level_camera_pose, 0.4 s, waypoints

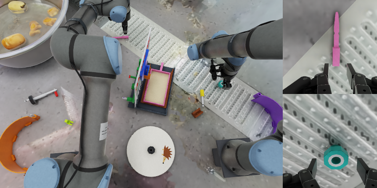R 522 919 416, 25 97 0, 1 0 100, 66. L -76 899 768, -1 100 0, -8 0 100, 31. Camera 973, 3 94 34, 100 -3 0
R631730354525597500501500600066 L481725442499600500492500600031

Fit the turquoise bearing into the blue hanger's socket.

R632735354526597500500500600066 L481725442499600500492500600030
